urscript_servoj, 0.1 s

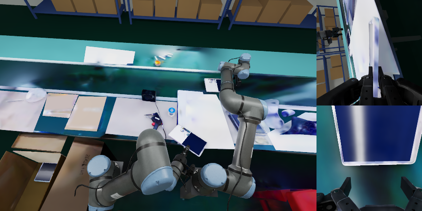R joints -102 -154 -35 -75 81 -105, 840 -665 46, 7 -17 -98, 100 4 6, 88. L joints -164 -131 -134 53 130 69, 186 -199 77, 80 -44 -41, -34 22 -91, 11. Camera -186 -10 1079, 57 2 -82, 7 -100 2
servoj([-1.7796, -2.6860, -0.6079, -1.3157, 1.4201, -1.8358]) # right
rq_move(0) # right
servoj([-2.8584, -2.2884, -2.3417, 0.9260, 2.2729, 1.1976]) # left
rq_move(224) # left

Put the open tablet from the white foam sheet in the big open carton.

servoj([-2.8609, -2.2719, -2.3451, 0.9112, 2.2767, 1.1953]) # left
rq_move(254) # left
